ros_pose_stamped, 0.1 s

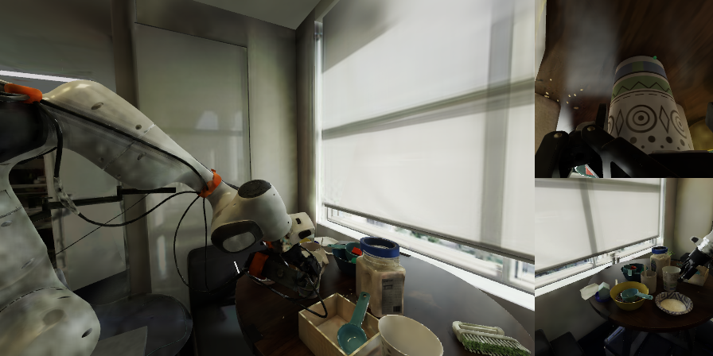R 550 22 73, 52 25 -82, -43 90 0, 88. Camera 213 -458 400, 44 90 -6, 90 -44 -2
pose: {position: {x: 0.5504, y: 0.0220, z: 0.0733}, orientation: {x: -0.212, y: 0.930, z: 0.067, w: 0.294}}
gripper: {position: 0.0878}

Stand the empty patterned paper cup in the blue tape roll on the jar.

pose: {position: {x: 0.5603, y: 0.0212, z: 0.0722}, orientation: {x: -0.214, y: 0.930, z: 0.066, w: 0.293}}
